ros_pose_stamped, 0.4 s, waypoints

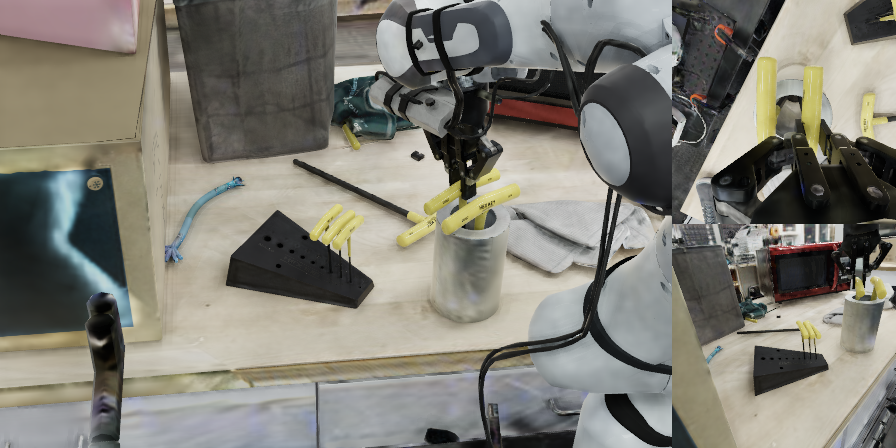R 378 109 193, -7 -9 -99, 87 48 -11, 19. Camera -706 421 996, 78 -10 -61, -13 -99 0
pose: {position: {x: 0.3781, y: 0.1091, z: 0.1932}, orientation: {x: -0.504, y: -0.861, z: 0.058, w: 0.007}}
gripper: {position: 0.0193}

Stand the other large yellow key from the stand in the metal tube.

pose: {position: {x: 0.3789, y: 0.1157, z: 0.1833}, orientation: {x: -0.506, y: -0.860, z: 0.059, w: 0.011}}
gripper: {position: 0.0000}
